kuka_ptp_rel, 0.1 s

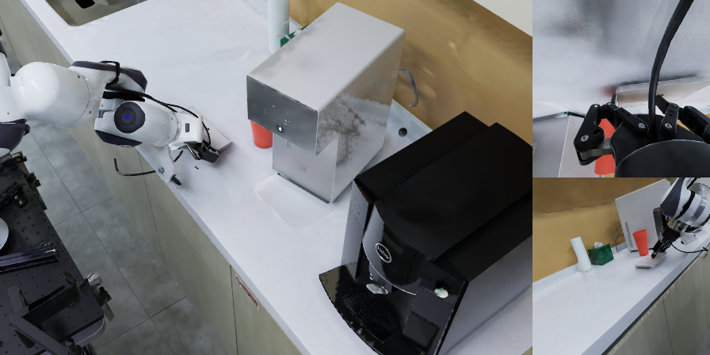R joints -75 39 61 -140 21 195 -55, 592 -123 18, 63 18 -76, -9 98 16, 82. Camera 79 -1126 1193, 37 53 -76, 82 -57 0

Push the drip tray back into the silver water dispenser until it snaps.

PTP_REL {A1 -0.45, A2 -0.37, A3 0.32, A4 0.04, A5 0.00, A6 -0.48, A7 0.07}
GRIP(70.8)
